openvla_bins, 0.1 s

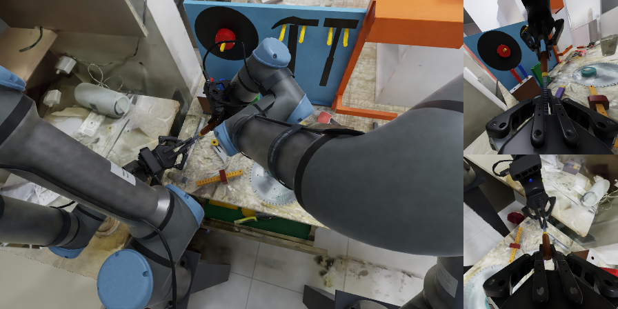R -57 -93 793, -49 42 77, -38 -89 25, 19. L -138 -41 848, 78 -51 35, 54 84 2, 10. Camera 1296, -14 -39 -91

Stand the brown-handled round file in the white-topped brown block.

128 128 128 128 128 128 0 128 128 128 128 128 128 11
